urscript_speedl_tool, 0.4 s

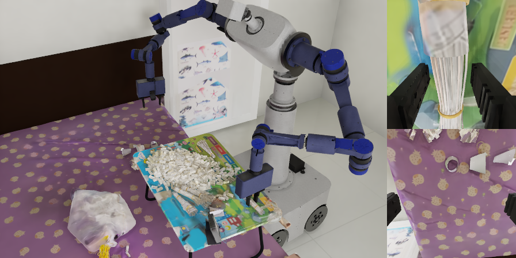R -228 1167 1948, -1 100 -1, -94 -1 -33, 82. L 229 1153 1185, -1 100 -1, 84 1 54, 31. Camera 1452, 0 56 83, 100 0 0

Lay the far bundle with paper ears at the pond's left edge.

speedl(in_tool([0.000, 0.000, 0.000, 0.00, 0.00, 0.00]), a=5) # right
rq_move(0) # right
speedl(in_tool([-0.025, 0.045, -0.138, -0.01, -0.01, 0.01]), a=5) # left
rq_move(30) # left
